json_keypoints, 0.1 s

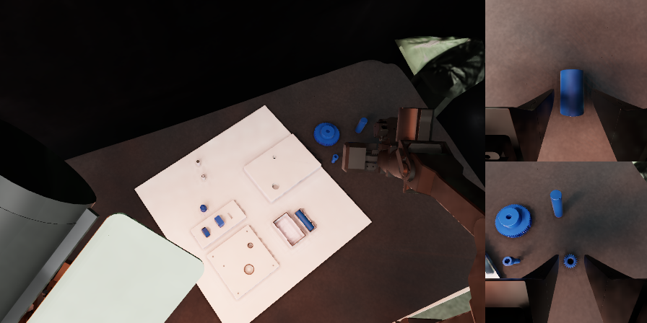R 367 -411 49, 48 -21 -85, -40 -92 0, 32. L 309 331 38, 29 27 -92, 69 -72 1, 47. Camera 151 -6 778, 39 -14 -91, -36 -93 -1
{"right": {"points": [309.5, -386.0, 151.5, 377.7, -387.5, 49.4, 356.8, -434.9, 49.4]}, "left": {"points": [273.9, 299.0, 147.8, 332.5, 307.1, 38.1, 285.8, 355.8, 37.6]}}

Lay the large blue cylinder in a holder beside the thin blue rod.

{"right": {"points": [309.6, -385.9, 151.5, 377.7, -387.3, 49.3, 357.0, -434.7, 49.3]}, "left": {"points": [274.8, 300.0, 140.6, 333.3, 307.7, 30.8, 286.8, 356.9, 30.4]}}
